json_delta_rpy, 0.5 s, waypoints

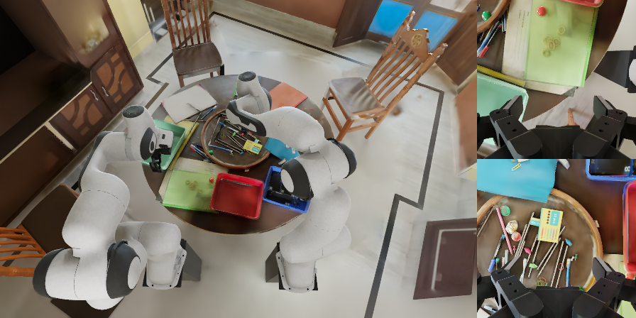R 567 -69 264, 3 -5 -100, -96 27 -4, 85. L 330 308 309, -1 -3 -100, -100 -2 1, 85. Camera -191 -30 1257, 50 1 -87, 2 -100 1

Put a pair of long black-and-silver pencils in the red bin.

{"right": {"position": {"x": 59.1, "y": 155.7, "z": -139.5}, "rotation": {"roll": 3.2, "pitch": 1.7, "yaw": -12.3}}}
